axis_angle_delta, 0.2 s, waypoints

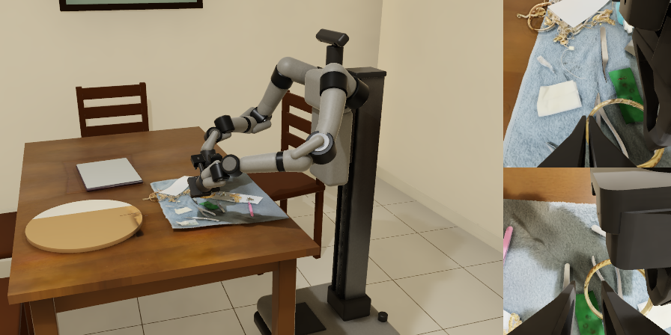R 439 -3 99, 0 49 -87, 100 0 -1, 22. L 498 0 90, 5 -77 -64, -100 -7 0, 2. Camera 916 1697 819, -32 -88 -34, -94 34 0

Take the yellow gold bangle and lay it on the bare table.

right position: -0.1 -0.8 1.9; rotation: 0.39 -0.90 0.21 0.3; gripper: 2.2
left position: 0.0 0.0 0.2; rotation: 0.63 -0.70 0.33 0.4; gripper: 0.0
